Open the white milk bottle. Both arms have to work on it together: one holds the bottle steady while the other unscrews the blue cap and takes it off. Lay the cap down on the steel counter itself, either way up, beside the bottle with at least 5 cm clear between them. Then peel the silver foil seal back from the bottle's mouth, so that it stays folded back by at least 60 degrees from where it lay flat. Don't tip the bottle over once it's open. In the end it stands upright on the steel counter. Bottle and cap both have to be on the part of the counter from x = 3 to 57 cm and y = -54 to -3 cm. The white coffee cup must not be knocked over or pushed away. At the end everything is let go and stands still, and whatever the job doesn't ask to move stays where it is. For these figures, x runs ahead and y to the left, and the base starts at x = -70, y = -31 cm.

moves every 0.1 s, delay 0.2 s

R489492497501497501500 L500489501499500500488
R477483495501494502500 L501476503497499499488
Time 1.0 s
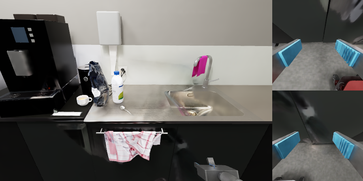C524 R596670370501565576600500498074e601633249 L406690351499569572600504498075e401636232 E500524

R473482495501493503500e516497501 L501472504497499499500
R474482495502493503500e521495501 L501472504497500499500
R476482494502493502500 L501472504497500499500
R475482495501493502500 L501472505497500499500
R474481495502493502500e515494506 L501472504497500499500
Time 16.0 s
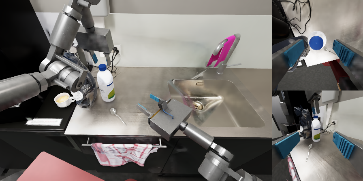C544 R507604342430508571571500570074e604612241 L458588389507598520595500470064e433561336 E521545

L499506501500501501500
L499505500
L499505500
L499504500
L499503500
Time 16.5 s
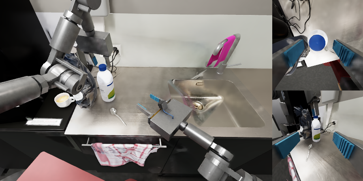C544 R507604342430508571571500570074e604612241 L457592388507598520595500469064e432564336 E521545

L500503501499501500500
L500503501
L500503500
L500503500
L500504501
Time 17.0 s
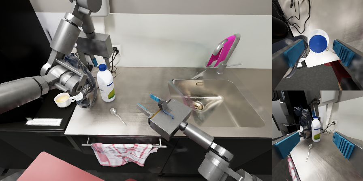C544 R507604342430508571571500570074e604612241 L456594389506598519595500469064e432565336 E521545

L500504501
L500503500
L500503501
L500504501e495500501
L500502500e495499501
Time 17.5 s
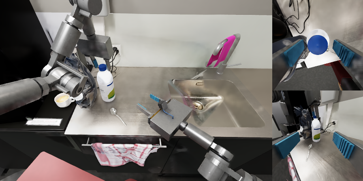C544 R507604342430508571571500570074e604612241 L457596389507598519595500468064e432566336 E521545

hold
hold
hold
hold
L500501501499501500460
L500501501499501500460
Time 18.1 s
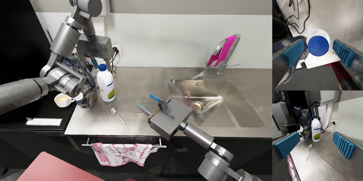C544 R507604342430508571571500570074e604612241 L457596389506598519595500468064e430567336 E521545

L500500500499501500461
L500500500500501500464
L500500500500500500464
L500500500500500500464
hold
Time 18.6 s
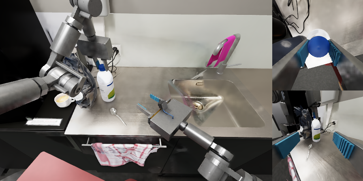C544 R507604342430508571571500570074e604612241 L457597389507598518594499467038e430566336 E521545

L500494500
L500487500
L500490500
L504492497
L509493494500502500490
L510493493500503500490
